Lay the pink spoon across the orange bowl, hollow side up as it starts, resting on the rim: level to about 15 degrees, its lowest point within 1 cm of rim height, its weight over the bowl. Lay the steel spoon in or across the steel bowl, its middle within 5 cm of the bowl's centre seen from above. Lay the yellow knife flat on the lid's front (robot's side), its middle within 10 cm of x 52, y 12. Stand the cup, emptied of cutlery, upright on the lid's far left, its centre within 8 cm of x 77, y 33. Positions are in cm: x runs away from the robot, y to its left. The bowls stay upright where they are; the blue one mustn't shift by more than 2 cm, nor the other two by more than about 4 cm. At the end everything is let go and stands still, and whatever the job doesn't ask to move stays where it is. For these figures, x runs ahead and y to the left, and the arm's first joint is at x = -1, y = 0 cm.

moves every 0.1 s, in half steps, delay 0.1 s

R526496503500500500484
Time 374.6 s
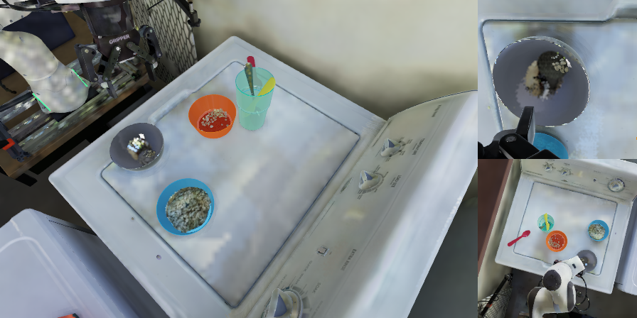C563 R445599341500595469566523572088e341507412

R552492506502500499484
R580488508502502499477
R597486508502502499486
R602486508503504501493
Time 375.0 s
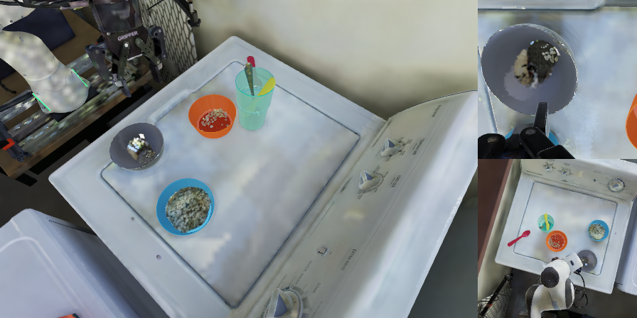C563 R452597342502595469565522572066e344507410

R603486505502504504491
R602486504503504505491
R599486503503504505493
R601484502502504504491
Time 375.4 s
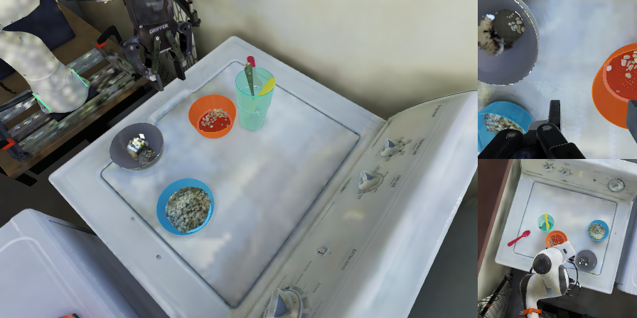C563 R466595344503595470566520572053e353507403

R602484504502504504491
R600484505502504504494
R601484506502504504491
R603484505502504504490
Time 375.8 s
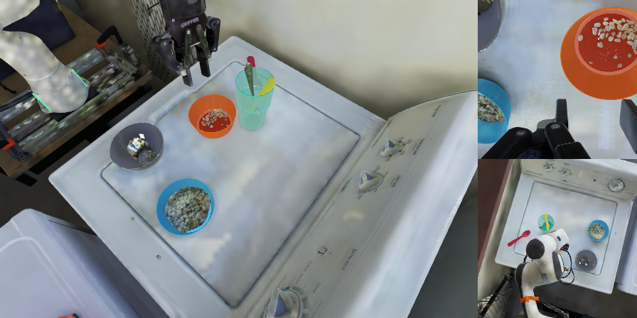C563 R480593345504596471566519572043e363509395

R603486505502504504493
R605486505502504504492
R605486505502504504492
R600488505502504504494
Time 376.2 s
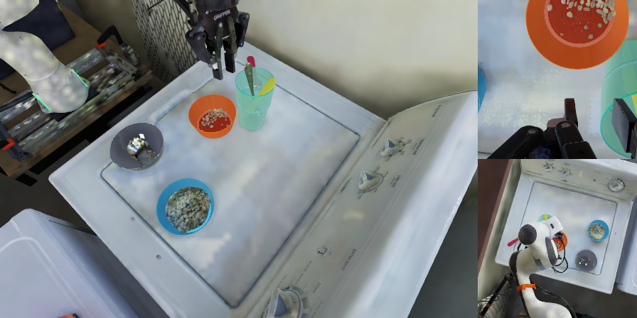C563 R494591346504596472567518572029e374514389

R577492503502504504500
R565492502500506504500
R555492500500506504500
R549490500
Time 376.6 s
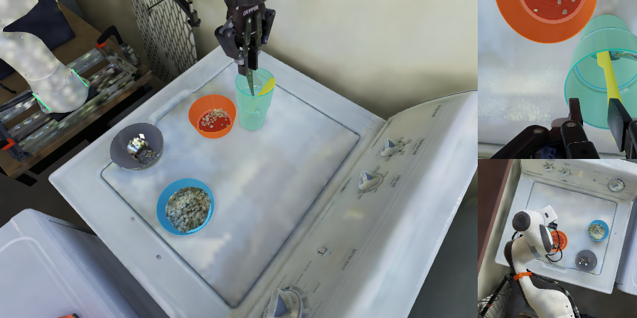C563 R505590347504596473567517572026e384519384

R545492500
R538494499
R530496499
R526496498
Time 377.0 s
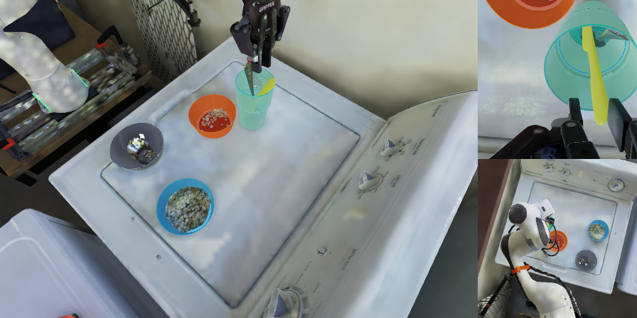C563 R511588348504596474567517572026e389524382

R523496498
R521496498
R520496499
R513498498
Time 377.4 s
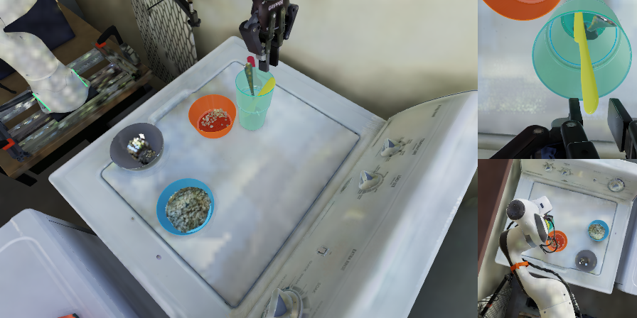C563 R515588348504597474567517572026e393527382

R507500496
R503500496
R500500496
R498498496
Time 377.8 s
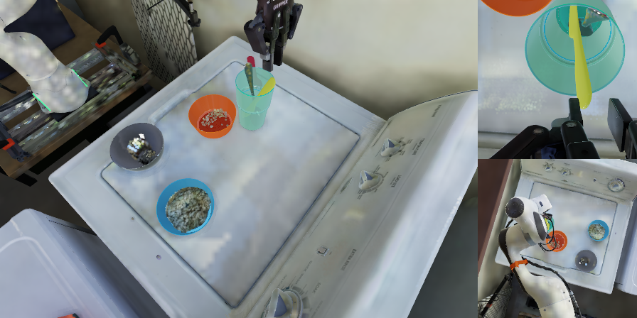C563 R516588348504597475567516572026e395528381

R496498497
hold
hold
hold
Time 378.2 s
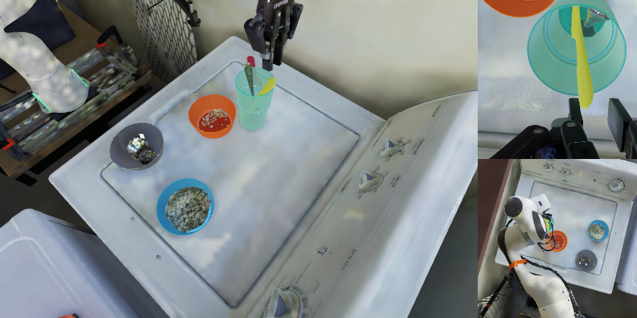C563 R516588348502596473568518571026e395529382

hold
hold
hold
hold
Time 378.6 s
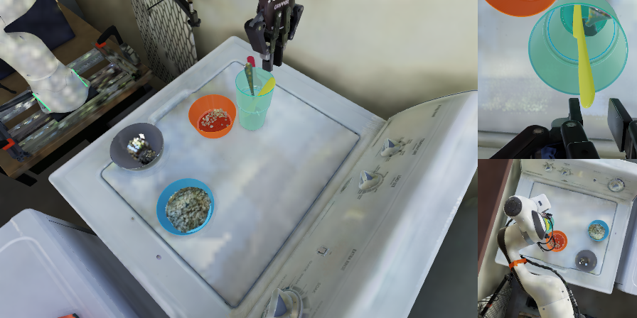C563 R516588348502596473568519571026e396529382

hold
R500514496502498499500
R501526493
R502534490
R502536490502496499500
R505532491501494497500
R505528493501494497500
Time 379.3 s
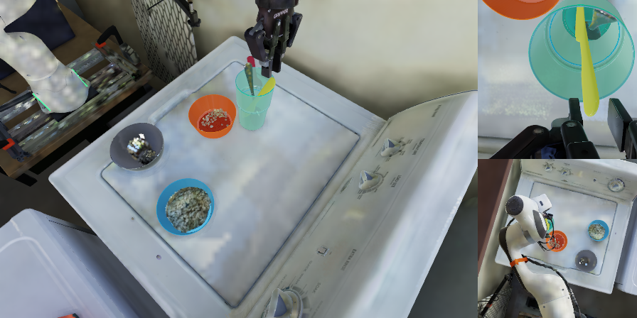C563 R516591347500596473568519570026e397530381

R505524491501494497500
R503518492500494496500
R505518491500494496500
R502518490500494496500
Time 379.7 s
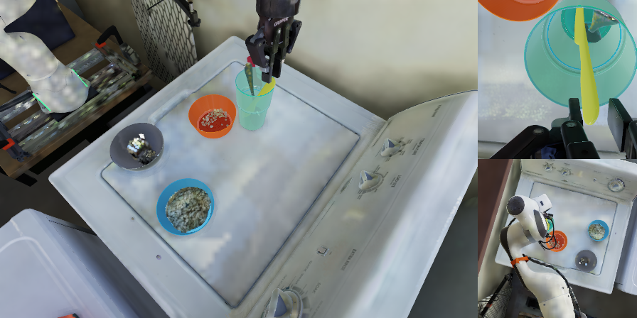C563 R516594346500596474568519571026e397531381

R502516490500494496500
R503512492500494496500
R501508493500494496500
R502506495500494496500
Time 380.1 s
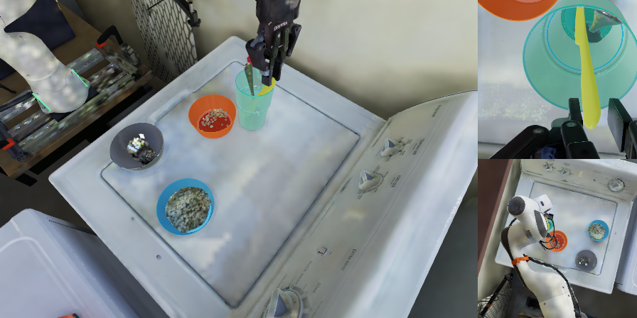C563 R516596346500596474568519571026e397531381

R502506495500494496500
R502506495500494496500
R497504495
R495500498
